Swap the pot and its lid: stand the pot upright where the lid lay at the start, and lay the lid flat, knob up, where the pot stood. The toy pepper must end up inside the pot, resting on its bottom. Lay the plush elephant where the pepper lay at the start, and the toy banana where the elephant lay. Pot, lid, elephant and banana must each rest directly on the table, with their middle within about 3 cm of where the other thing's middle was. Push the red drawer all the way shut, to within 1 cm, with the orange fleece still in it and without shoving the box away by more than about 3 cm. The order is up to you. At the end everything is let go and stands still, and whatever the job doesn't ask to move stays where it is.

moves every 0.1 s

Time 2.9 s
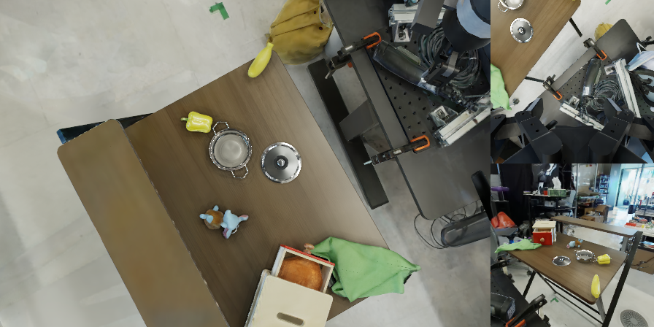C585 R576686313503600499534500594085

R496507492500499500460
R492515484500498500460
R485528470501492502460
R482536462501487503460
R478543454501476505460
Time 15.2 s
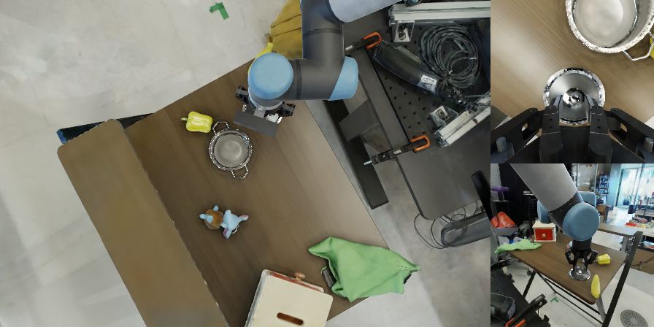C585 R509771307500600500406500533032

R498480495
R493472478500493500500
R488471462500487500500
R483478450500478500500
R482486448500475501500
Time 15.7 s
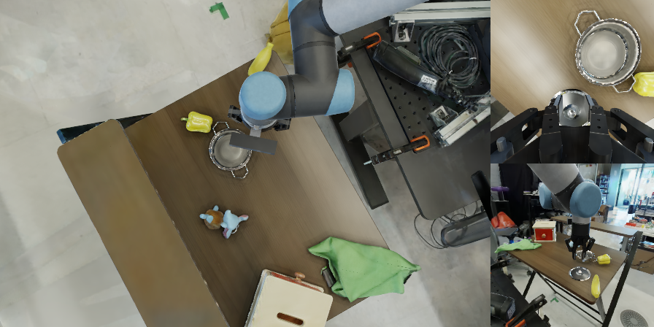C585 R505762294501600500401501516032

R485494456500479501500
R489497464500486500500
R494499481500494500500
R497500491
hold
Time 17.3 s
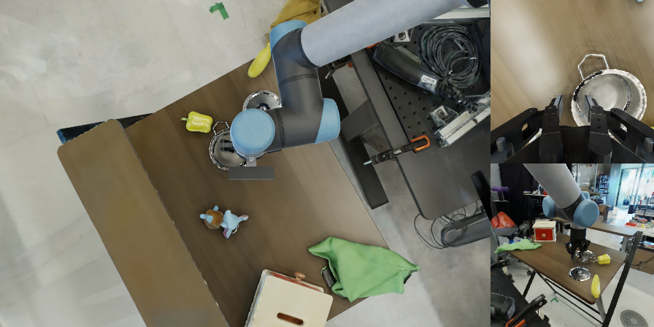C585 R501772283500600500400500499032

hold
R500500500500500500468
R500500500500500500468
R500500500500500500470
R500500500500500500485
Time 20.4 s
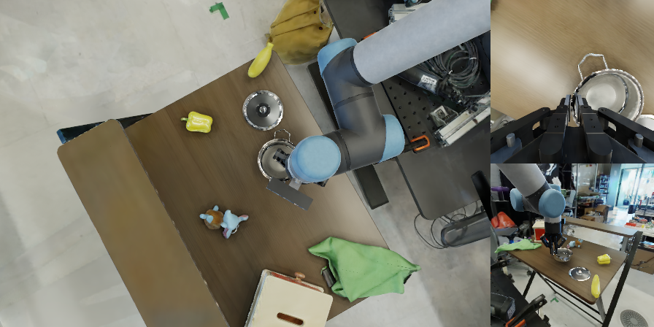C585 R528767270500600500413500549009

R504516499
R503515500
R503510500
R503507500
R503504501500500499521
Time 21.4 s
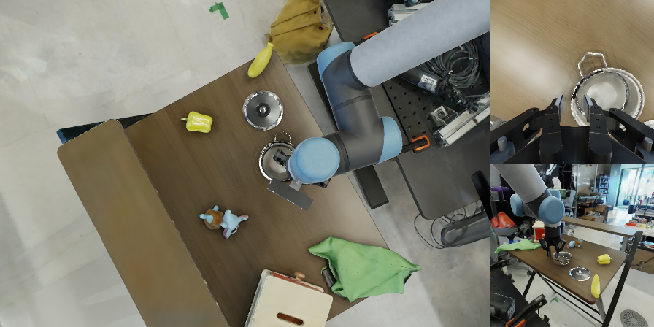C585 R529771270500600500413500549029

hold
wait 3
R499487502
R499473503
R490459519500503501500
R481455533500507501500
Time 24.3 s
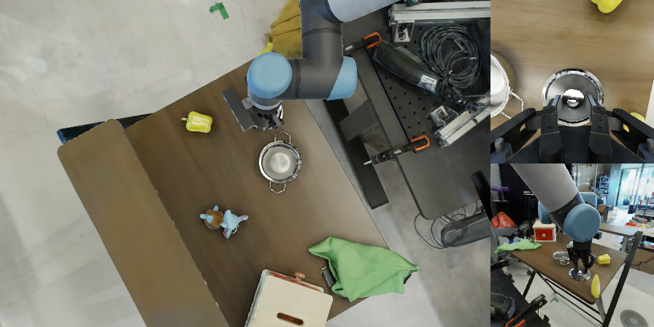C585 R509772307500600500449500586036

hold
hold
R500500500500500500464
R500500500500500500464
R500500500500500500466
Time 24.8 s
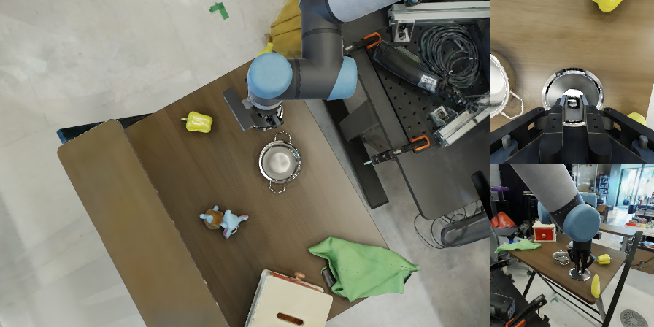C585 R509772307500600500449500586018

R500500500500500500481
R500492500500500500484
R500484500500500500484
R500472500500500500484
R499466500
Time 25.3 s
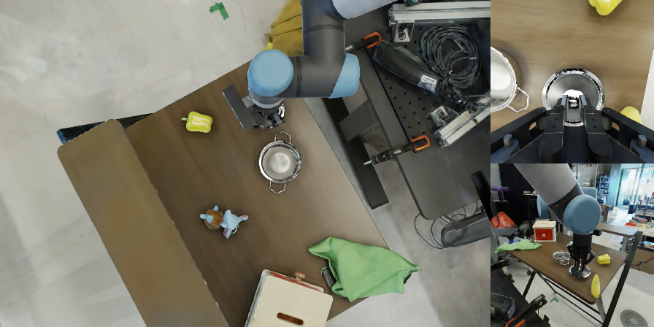C585 R509767307500600500449500586016

R499475500
R498487500
R499497500
R499498500
R499498500
R499498500
R499498500
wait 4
R491497489500504500490
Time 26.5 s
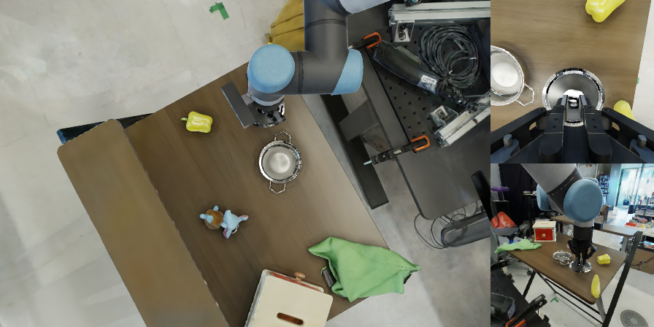C585 R509762307500600500450500586016

R482495477500508500490
R470494461500518500490
R466496454500524500490
R465505453500524499490
R469515457500518499490
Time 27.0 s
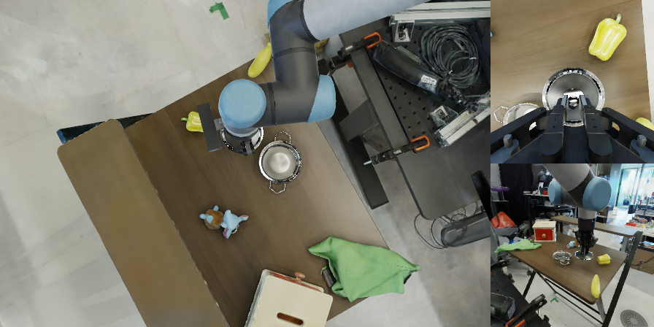C585 R495760290500600500476500597016

R478524470500509499490
R486527479500504500490
R495526491
R497522494
R500517498
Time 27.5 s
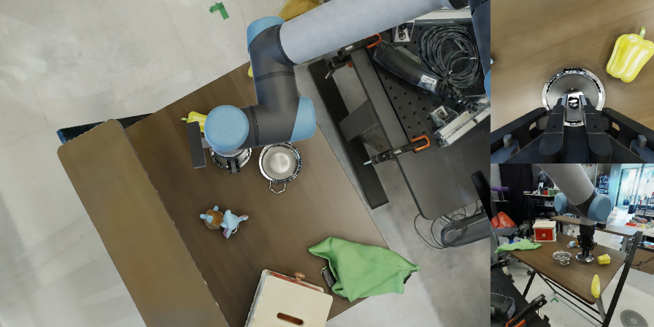C585 R489769283499600500482500598016

R500515498
R501510499
R502507499
R502504499500500499516
R502503499500500499516
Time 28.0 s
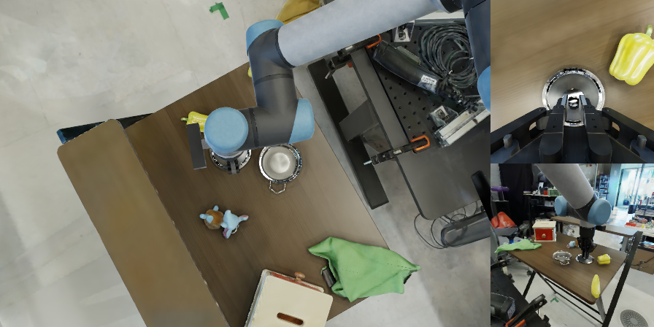C585 R489771283500600500482500598020

R501503499500500499516
R501504500500500500508
R501503500
hold
hold
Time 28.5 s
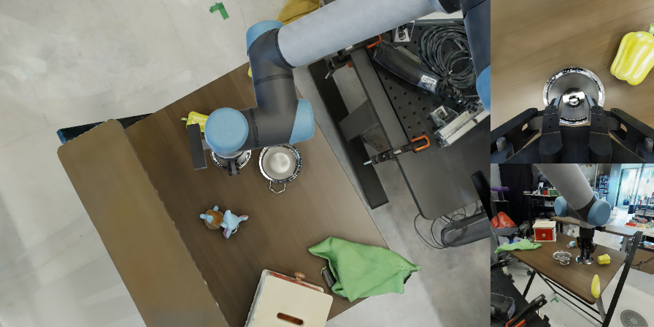C585 R490772283500600500482500598032

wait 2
R499486501
R497473502
R484455513500508500536
R471449524500515500536
R455459537500526500534
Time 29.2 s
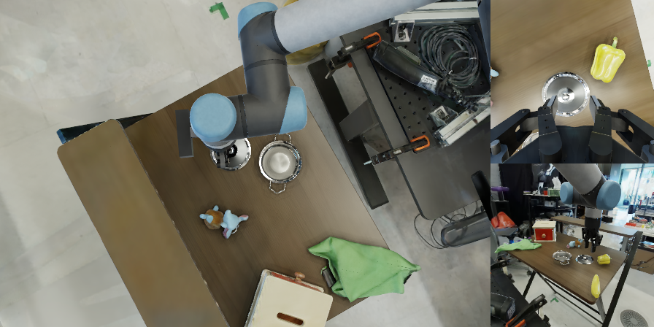C585 R484758288501600500493500600051

R449476542500530501522
R458502535500525501511
R472517524500516500500
R489517511500506500500
R494507506500503500500
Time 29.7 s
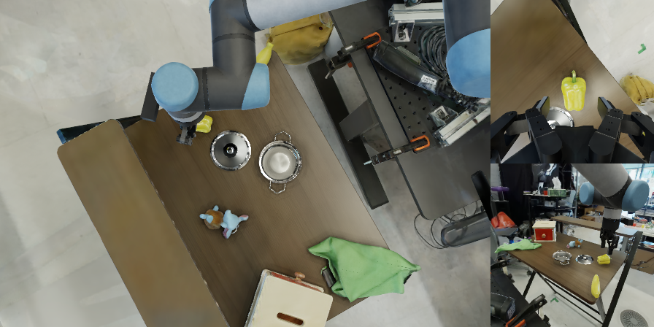C585 R470759299500600500521500598067

R499499502
R498498502
R499499502
R499499502
hold
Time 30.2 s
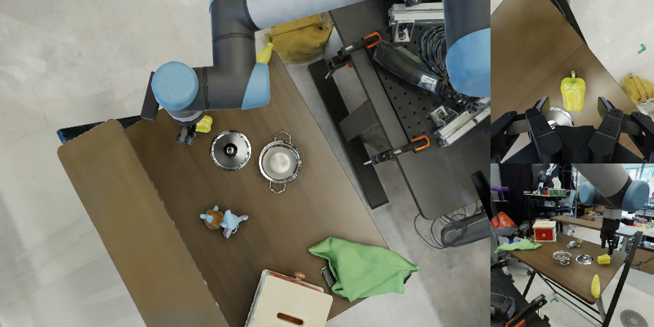C585 R470759299500600500522500598067

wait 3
R499511500500498500500
R498523500500496500500
R498527500500494500500
R499524500500495500500
R500518500500496500500
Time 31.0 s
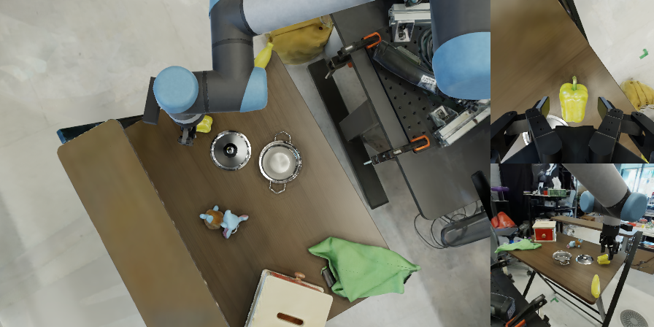C585 R469767299500600500516500599067

R500516500
R501510500
R501507500
R501503500500500500460
R501503500500500500460
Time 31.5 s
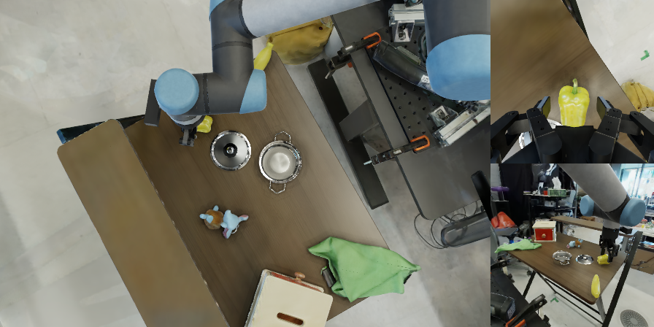C585 R468769299500600500515500599058

R501503500500500500460
R501502500500500499460
R501502500500500499461
R501502500500500499462
R501494500500500500462
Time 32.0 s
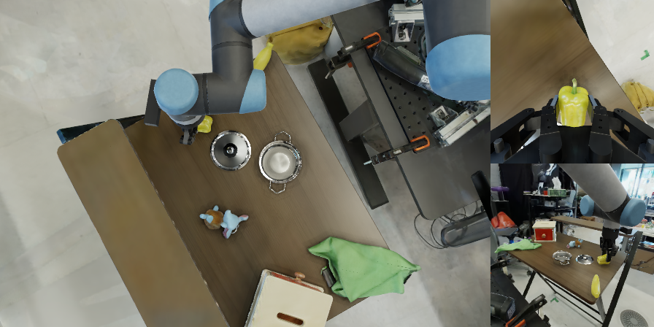C585 R468769299500600500515500599038

R501486500500500500462
R501474500
R500467500
R499473499
R499485499
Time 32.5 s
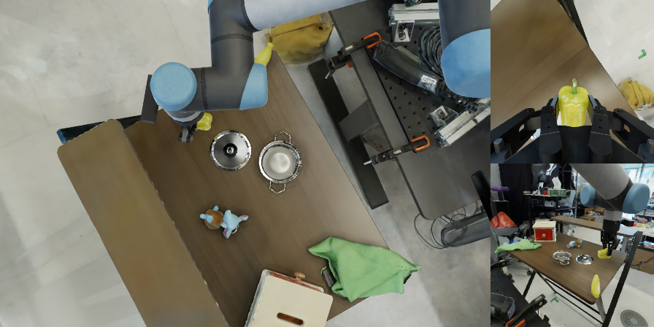C585 R469761299501600500515500599038

R499495500
R499495500
R498495499
R499495499
R499496499
R500497500
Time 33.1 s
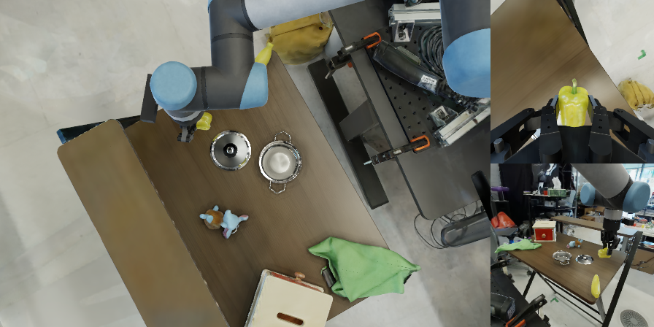C585 R469760299500600500515500599038

hold
hold
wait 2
R508495496
R516490492
R534490483
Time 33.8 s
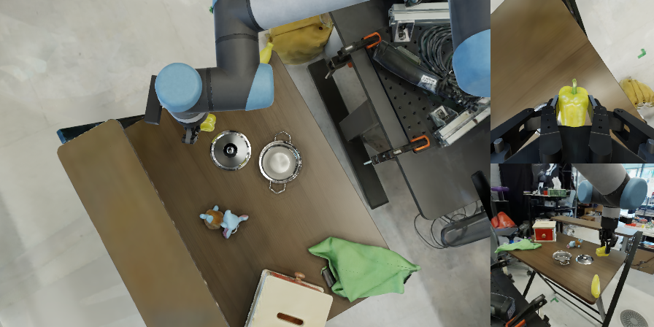C585 R472757298500600500515500599038

R546494478
R557499472
R559501471
R561503470
R561503471
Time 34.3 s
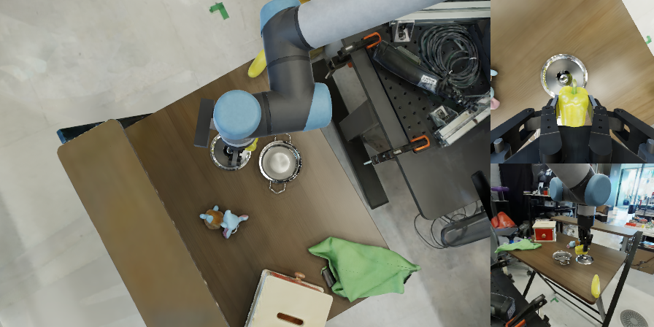C585 R498757286500600500515500599038

R557503473
R553502474
R543502479
R535502483
R518502492
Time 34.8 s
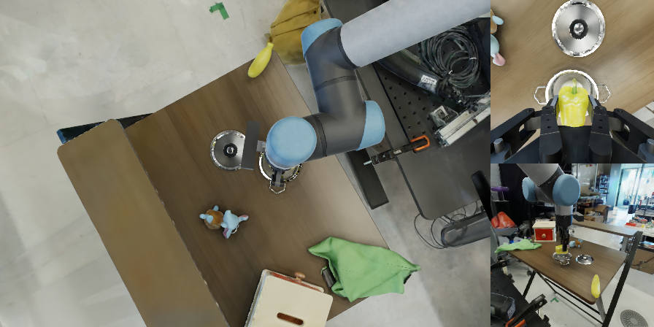C585 R518758276500600500515500599038

R508501496
hold
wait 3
R500512500
R500523500
R500528500
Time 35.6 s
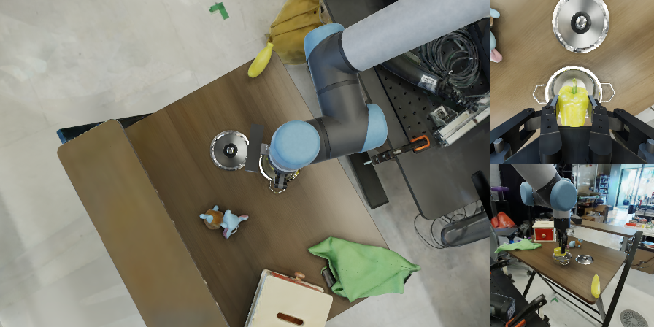C585 R519762275500600500515500599038

R501524500
R501518500
R502515501
R501509501
R502506501
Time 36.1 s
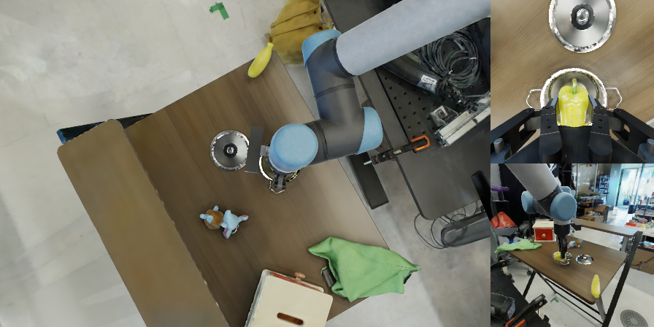C585 R519768275500600500515501599038

R501504500501500499514
R501503500501500499511
R500503500500500499511
R501502501500500500506
R500502501
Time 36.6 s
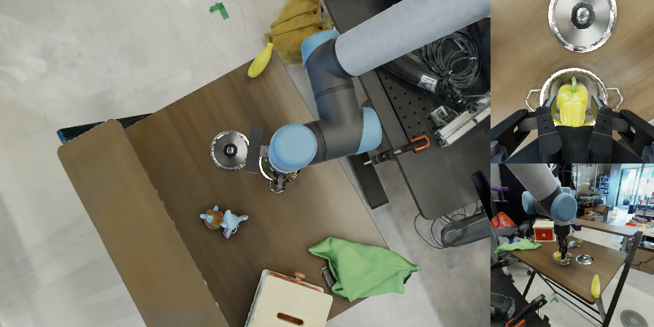C585 R519768275500600500515500599049

hold
hold
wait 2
R500487499
R500473499
R491453492
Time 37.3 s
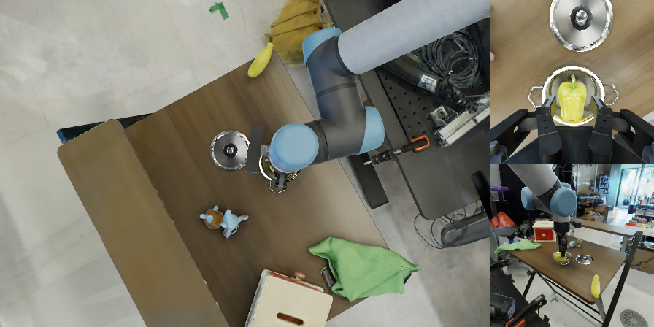C585 R519763275500600500515500599049

R482443486
R464454470500497500529
R453473460500494500529
R444499452500491500527
R444512453500491501516
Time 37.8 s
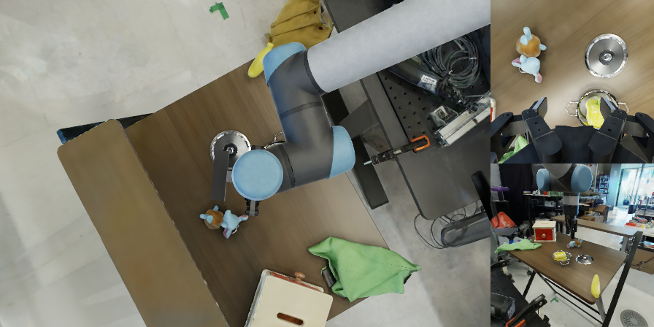C585 R501750260500600500507500600076

R446520454500491500500
R449519456500492500500
R459516464500494500500
R468513472500497500500
R484507485
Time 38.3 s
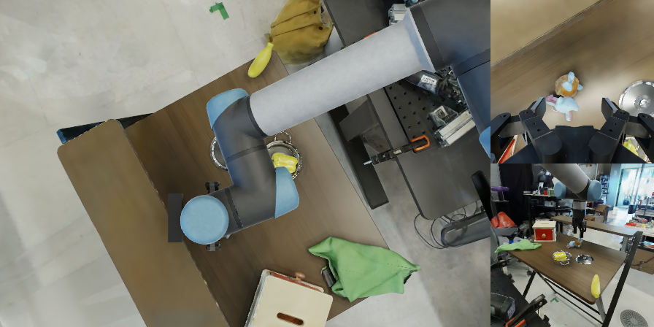C585 R481757244500600500498500600078

R493503493
hold
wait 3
R501512499500498500500
R501524500500497500500
R502530500500496500500
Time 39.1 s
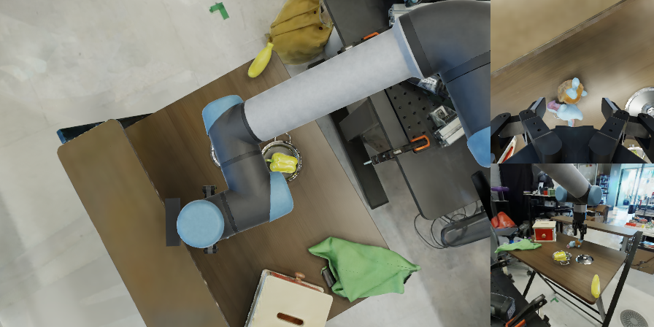C585 R480763243500600500496500600078

R502527500500496500500
R501521500500497500500
R501518500500497500500
R501513500
R501511500
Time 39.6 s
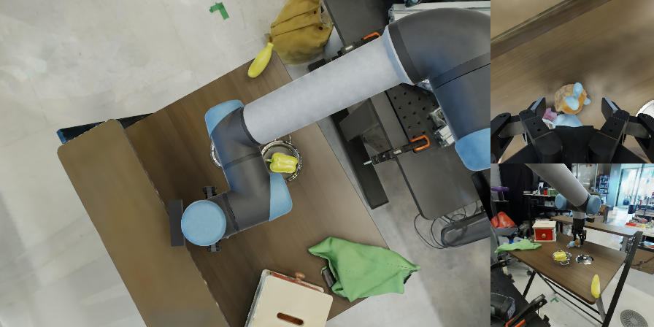C585 R481771243500600500491500600078

R501507501
R501504501
R501502501500500500460
R500500500500500500460
R500500500500500500460
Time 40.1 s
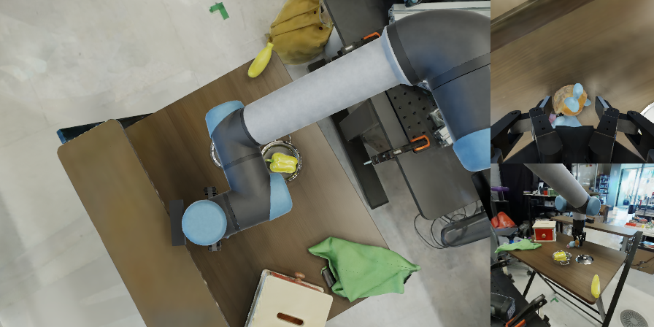C585 R481772243500600500491500600054

R500500500500500500460
R500501500500500500460
R500500500500500500466
R501501500500500500473
R501501500500500500473
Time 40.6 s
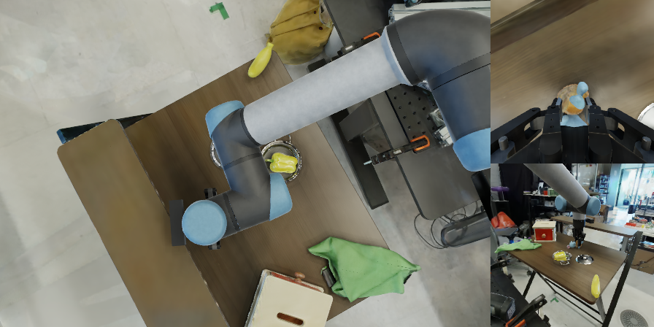C585 R481772243500600500491500600027

R501493500500500500473
R501485501
R501473500
R500465500500500500475
R499473500500500500475
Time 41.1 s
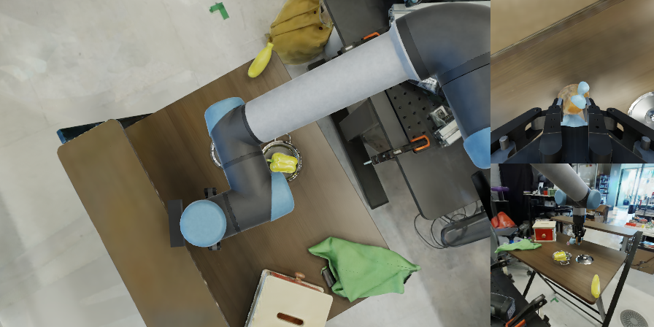C585 R481764243501600501491500600025

R498485500500500500475
R498494499
R498495500
R499497500
R499497500
R499497500
R499497500
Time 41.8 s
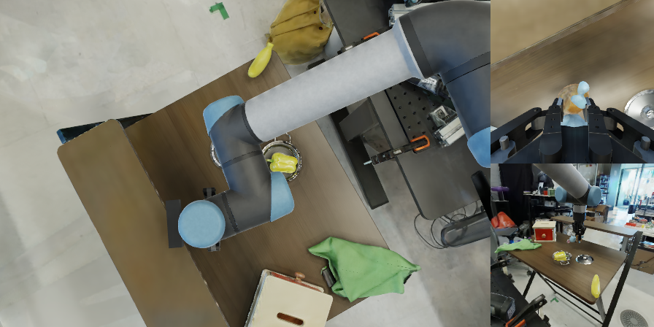C585 R481762243501600501491500600025

R499498500
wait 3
R495495515499497501490
R491490530499493501490
R485485551500478500490
R482482559500467500490
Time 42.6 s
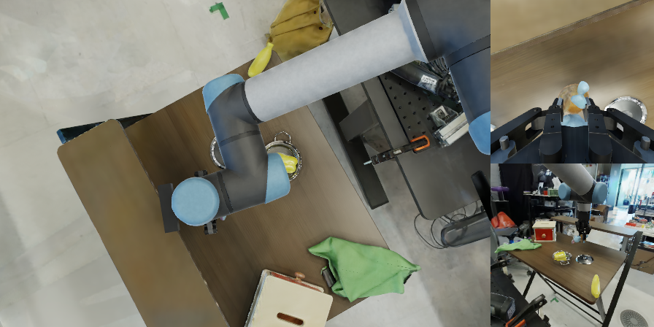C585 R477758255500600500475500597025

R481481567500458500490
R481481567500458500490
R481487568501458500490
R481492568501460499490
R484514560500473499490
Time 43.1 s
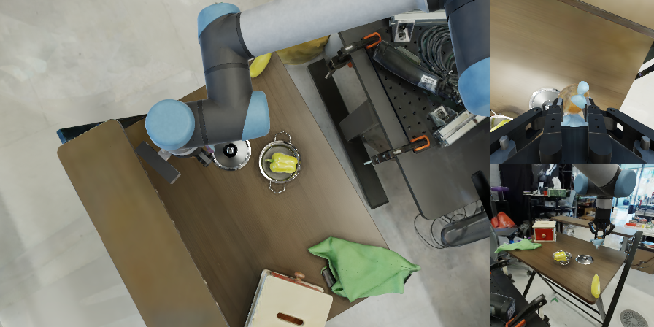C585 R468751285500600500422500563025

R486531551500486499490
R492543531
R497542517
R501536504
R502530503
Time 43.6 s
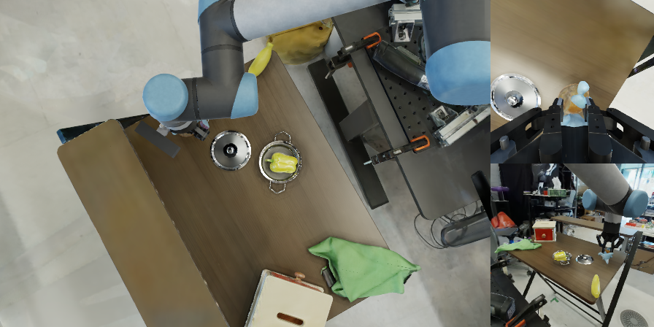C585 R464765296500600500418500557025

R502522501
R503519501
R502514500
R503510501
R502507500500500500540
